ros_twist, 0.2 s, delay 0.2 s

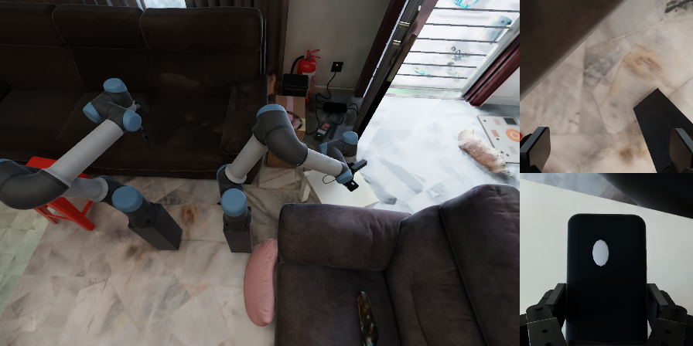R 229 -854 506, -28 -20 -94, -59 81 0, 54. L 328 242 740, -3 0 -100, -68 -73 2, 85. Camera -481 -388 1698, 53 2 -85, 4 -100 0

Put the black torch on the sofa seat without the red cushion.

right_twist: {linear: {x: -0.047, y: 0.048, z: 0.120}, angular: {x: 0.00, y: 0.00, z: 0.00}}
right_gripper: {position: 0.014}
left_twist: {linear: {x: 0.000, y: 0.000, z: 0.000}, angular: {x: 0.00, y: 0.00, z: 0.00}}
left_gripper: {position: 0.085}
